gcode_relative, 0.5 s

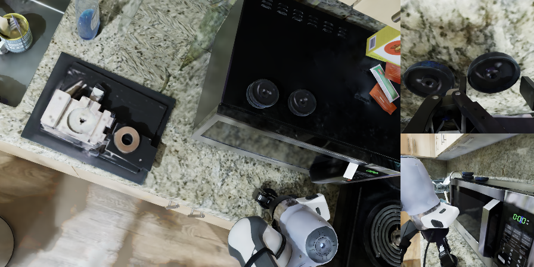R 485 -243 26, 31 -15 -94, 43 90 0, 66. Camera 452 208 1006, 21 -25 -95, -5 -97 24

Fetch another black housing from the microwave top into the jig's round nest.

G91 G1 X-8.4 Y3.2 Z29.8 A0.0 B0.0 C0.0 S70.9
